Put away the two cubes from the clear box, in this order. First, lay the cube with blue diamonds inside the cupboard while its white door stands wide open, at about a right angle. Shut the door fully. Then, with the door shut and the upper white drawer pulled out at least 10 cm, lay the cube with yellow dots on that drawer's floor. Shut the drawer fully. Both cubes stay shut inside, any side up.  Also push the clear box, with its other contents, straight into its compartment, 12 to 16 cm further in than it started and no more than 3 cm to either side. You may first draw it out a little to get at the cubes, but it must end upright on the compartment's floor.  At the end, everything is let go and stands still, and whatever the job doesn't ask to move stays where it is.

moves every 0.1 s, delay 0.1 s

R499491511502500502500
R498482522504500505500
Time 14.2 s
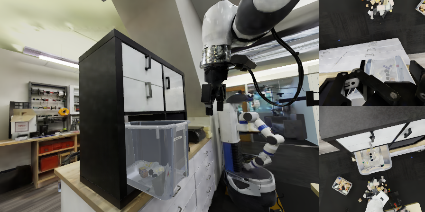C496 R549506356499598519425512434088e657416293

R498468540507499508500
R499456553510499510500
R501448561511498511500
R502446562512498512500
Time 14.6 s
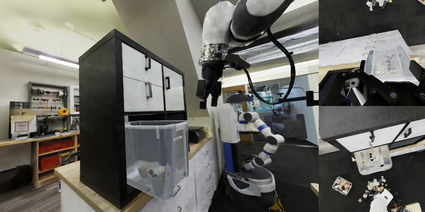C496 R547497368490596525424509436088e658416293

R501446561512498511500
R501447560512498511500
R500447560512498511500
R500448560512498511500
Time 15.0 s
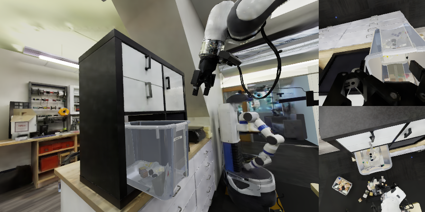C496 R546483384478592534423506436088e659416294

R499448561512498511500
R498449561512498510500
R497450562512498510500
R495451563512498510500
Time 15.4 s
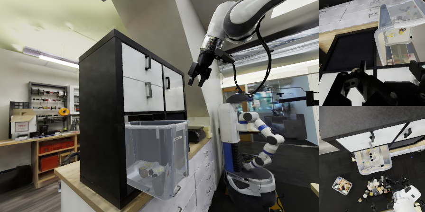C496 R546468401466583544423503436088e659416295

R494452564512498510500
R493452564511498510500
R492455560510498510500
R492458555509498509500
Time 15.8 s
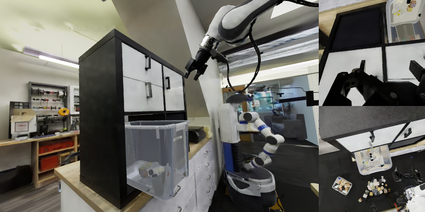C496 R546453418457573553423502436088e657415300

R492468543507498507500
R492476533505498505500
R492485520503498503500
R493491512502498501500
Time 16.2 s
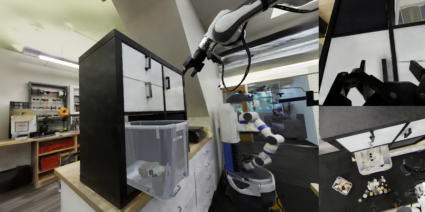C496 R546444430452566558423500436088e653415305

R494495506
R495497504
R496497503
R496497503
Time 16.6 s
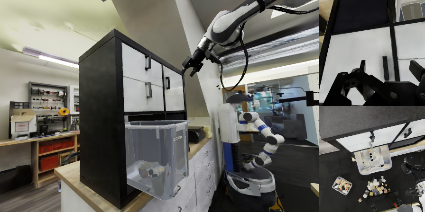C496 R545443432451565558424500436088e652415306

R497498503
R498499502
hold
hold
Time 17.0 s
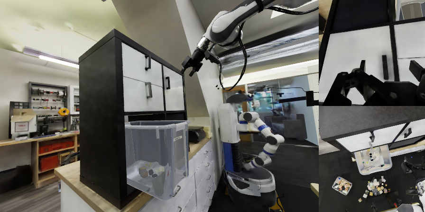C496 R544443432450565558424501435088e652415307

hold
hold
hold
R494500510498503500461
R487501521497507500461
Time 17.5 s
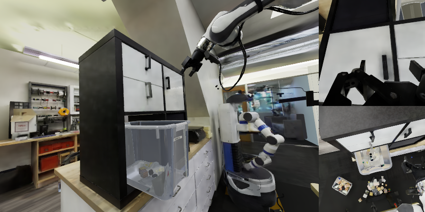C496 R544442433450565558424501434087e650415308

R477506529496510499462
R469512534495511498472
R466515534496511497480
R464515536496510497490
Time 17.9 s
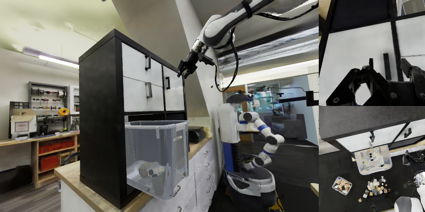C496 R537444438453566559421499438055e645416313

R465513537497510498500
R474508531498508498500
R476504529498506498500
R478502528499505499500
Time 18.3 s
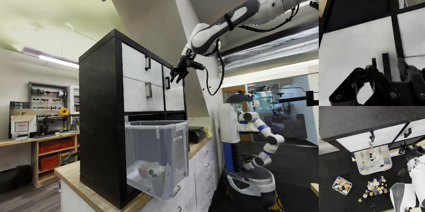C496 R526449447457568560418499443049e633419323

R479500525500503499500
R481500522502501500500
R488501515501501499477
R495500510501501499477
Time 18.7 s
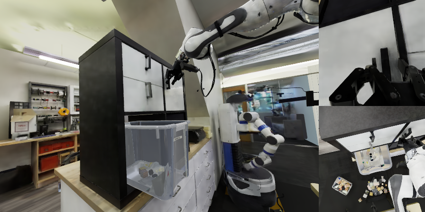C496 R519449453457567560418500442047e627422328

R499498507500501499479
R502498504500501499488
R503499503
R503500501
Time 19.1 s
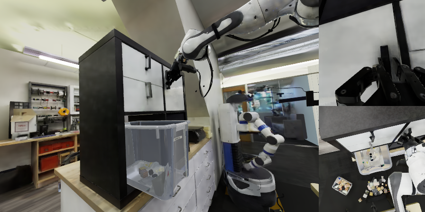C496 R518448454457567561418500443026e626423330

R503501501
R504501501
R503501501
hold
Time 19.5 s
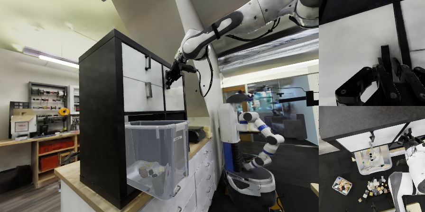C496 R519448454458567561418500443026e626423330

hold
hold
hold
hold
R500500500500501501475
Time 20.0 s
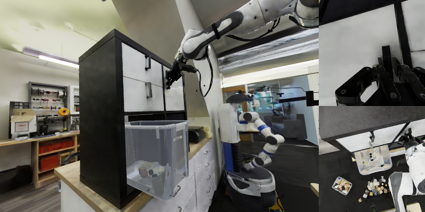C496 R519449455458567561418501443026e626423330

R500500500500501501475
R499500500500500501477
R500500500500500501482
R500500500500500501482
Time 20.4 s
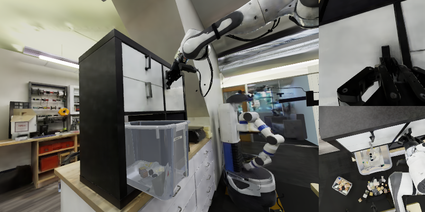C496 R519449454458567561418501443019e627423329

R500500500500500501482
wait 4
R508503490499497499490
R516505479498493498490
R528506471497489497490
R539508463497486496490
R536508465497488496490
R542507465497488495490
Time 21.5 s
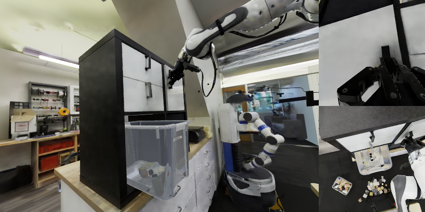C496 R524449451455569557422500437019e630421327

R545507466496487495490
R544507468496487495490
R549506470495487494490
R553506473495486494490
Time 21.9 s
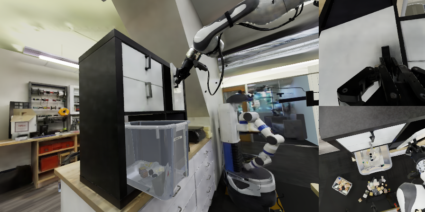C496 R535449447451570551428501430019e638418321

R551505475495487494490
R553505478496486495490
R554504481497486496490
R551504483497487497490
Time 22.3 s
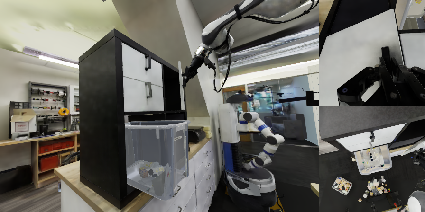C496 R548449444449574544436501423019e644416316

R552503486499486499490
R553501489500486500490
R548501491500487501490
R549499496501486501490
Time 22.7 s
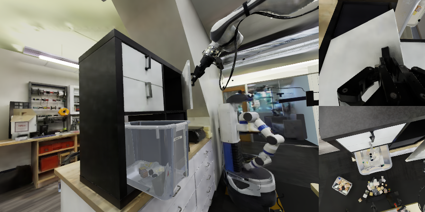C496 R562449443445575537444501417018e649416313

R548498500501486502490
R543497501501486502490
R542496506501486501490
R541496511501486501490
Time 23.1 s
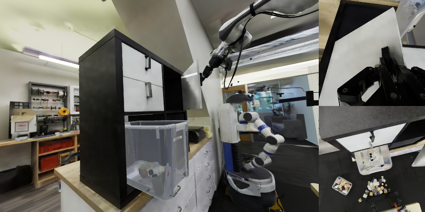C496 R576449445441574532453500412018e652415312

R534495511501487500490
R534496515501486501490
R534496518501486501490
R528496517501488501490
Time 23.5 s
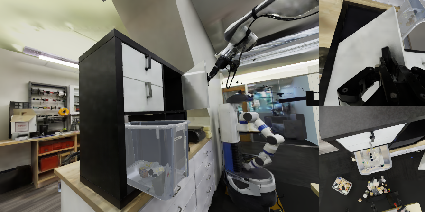C496 R587449449437573526462500408018e653416315

R531496520502488503490
R532496522503487504490
R525496519503489504490
R528497522504489504490
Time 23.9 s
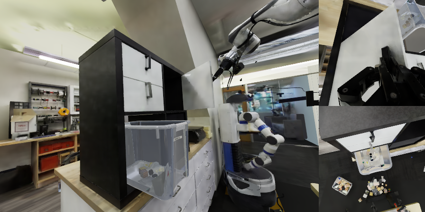C496 R597449454432571521470499405018e651417321

R529497524504488504490
R530498526504487505490
R532499529504487505490
R531500529504487504490
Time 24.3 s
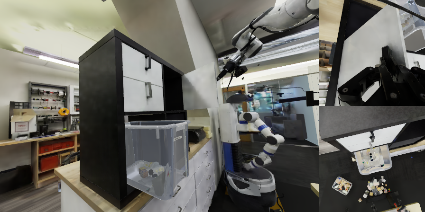C496 R607449461426565516478499402017e648420332

R529501528504487503490
R526501526503487502490
R524502524503488501490
R521501523503489501490
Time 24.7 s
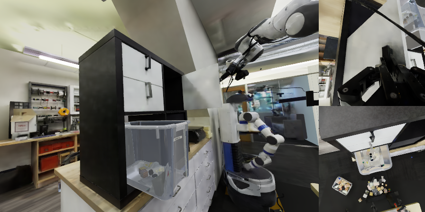C496 R614449468422561511485499401017e647425344

R518501520503490501490
R514500516502491501490
R511500513502494501490
R509500511502496500490
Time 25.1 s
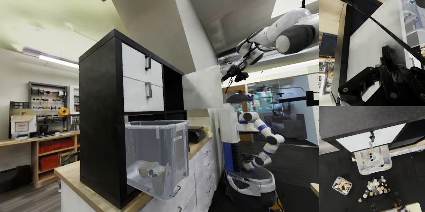C496 R619449475419558507490499400016e650433355

R507500509502497500490
R505499507501498501490
R505499507
R504499507500499502490
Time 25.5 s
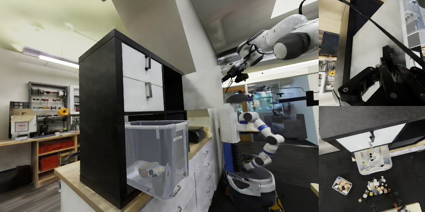C496 R621449477418557508490500401016e651436358

R503499505
R501499502
hold
hold
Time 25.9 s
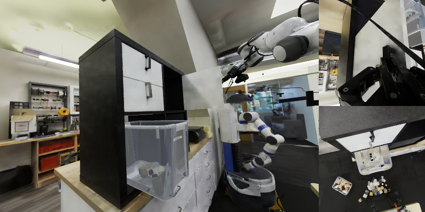C496 R622449479418556509489500401015e652437360

R499499499
R499499499
R499499498
R498499498
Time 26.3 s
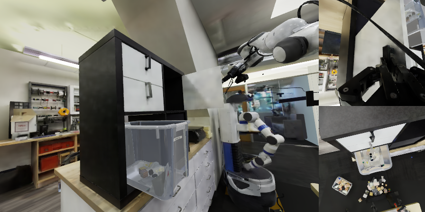C496 R622449480418556509489500401015e653438361

R498499497
R498499497
R497499496
R497499496
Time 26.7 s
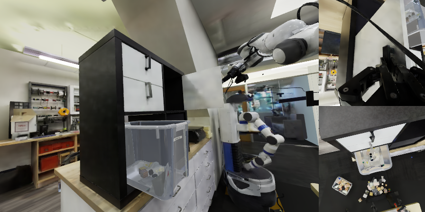C496 R623449480418556508490500401015e653439362

R497499496
R498499497
R498499497
R498499498
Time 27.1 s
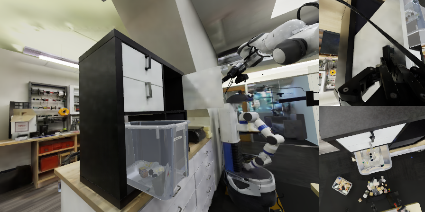C496 R622449479418556507490499400015e653439362

R499499499
hold
R499499499501500500514
R499499499501500500509
R499499499501500500509
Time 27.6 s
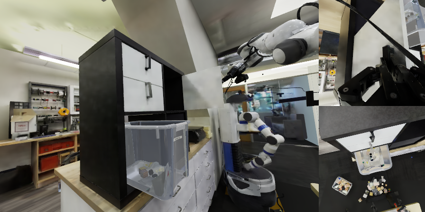C496 R622449479418556506492499400022e653439362

R501499502
R502499503
R503499503
R503499504
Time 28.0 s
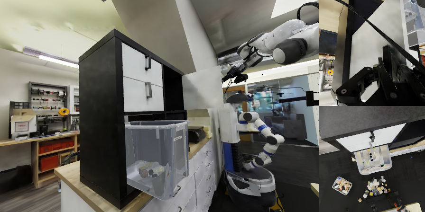C496 R621449478417556506493499400024e653439362

R503500504
R502501503
R502502502
R501502501
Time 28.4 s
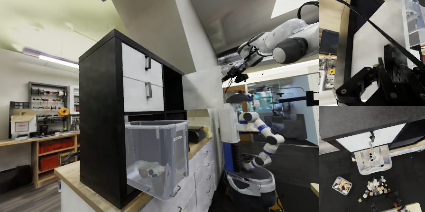C496 R622448479417556507491500400024e653438361

R511503490501500501500
R522504480502499502500
R521502481502499502500
R527501476501503500500
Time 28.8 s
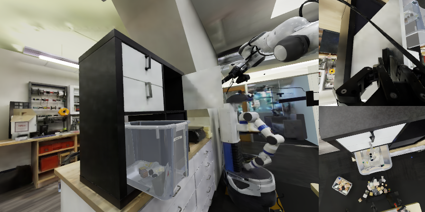C496 R625450477417556508491501400024e653436359

R530501472500506498500
R527501473500506497500
R516500468499510496500
R505500464497513495500
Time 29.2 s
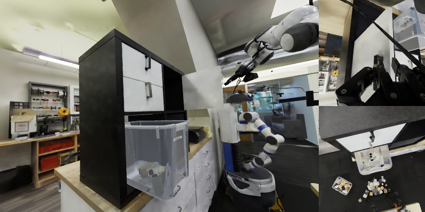C496 R634451471420558512486502401024e653429350

R488498459496514494534
R475493455494514494534
R476490461495511496532
R473488462493506500524
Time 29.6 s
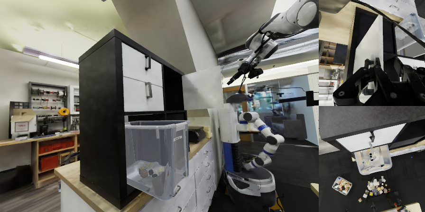C496 R632452462428566520476502403039e652421334

R472488463491501504515
R479491473492500504507
R476494476491498505500
R471495475490496505500
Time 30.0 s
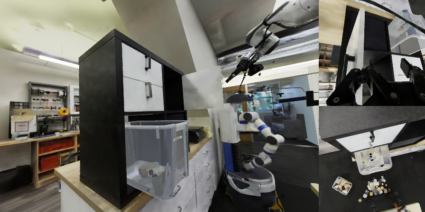C496 R624450452427566516476497403059e654417323

R468495474490496505500
R464495475490496507500
R461496475490496508500
R461496476490496509500
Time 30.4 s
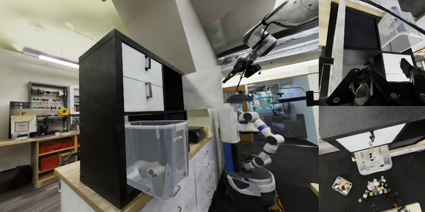C496 R614452444424565506483489402059e654417321

R460498479490496509500
R459500481490496508500
R464499486491498507500
R463500489491498507500
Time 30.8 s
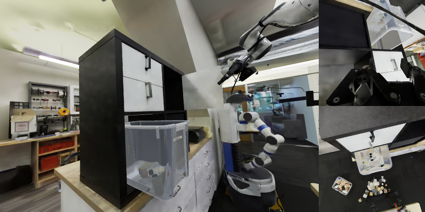C496 R600456436420560494492480402059e653417320

R462501493491499506500
R468500497492500505500
R466503501492500505500
R463505505492500504500
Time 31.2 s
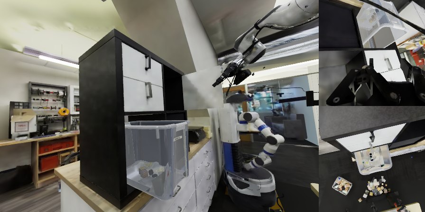C496 R589459431419557487498474403059e652417321

R464506508492501504500
R461509509492501503500
R459510509492501503500
R457510508491502503500
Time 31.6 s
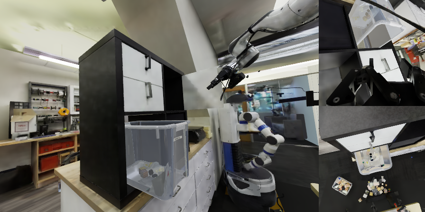C496 R579463429418554481502470405059e649417323

R467505509492503503500
R467505509493503502500
R466506508493503502500
R465506508493503502500
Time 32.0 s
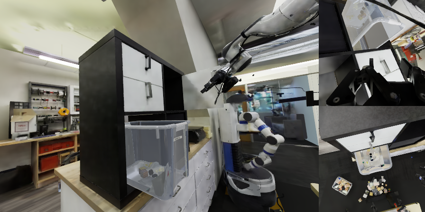C496 R568468427418552477504465406059e646418326

R461508507492504502500
R458510507492504501500
R462509508492504501500
R460510507492504501500
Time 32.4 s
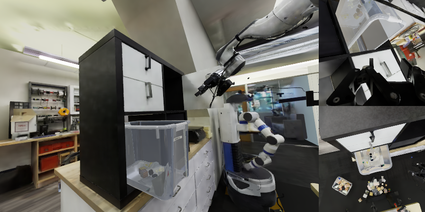C496 R557473424418551474505461408059e643419327

R459510507492505500500
R457512507492505500500
R468506509493505500500
R467506509494505500500
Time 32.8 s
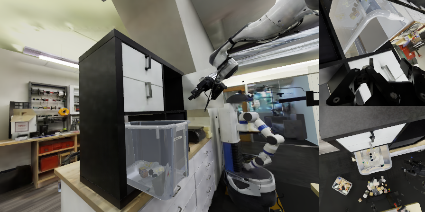C496 R546478421419551472504456410059e639420329

R465507509494505500500
R459509508493506499500
R465507509494505500500
R463508509494506499500
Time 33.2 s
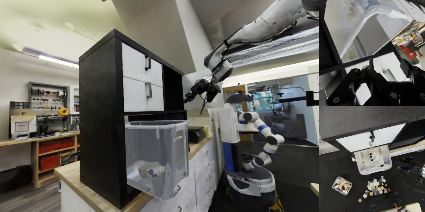C496 R536483419420552471502454411059e636421330

R461508509494506499500
R456509508493506498500
R463505510494506499500
R460506510494506499500
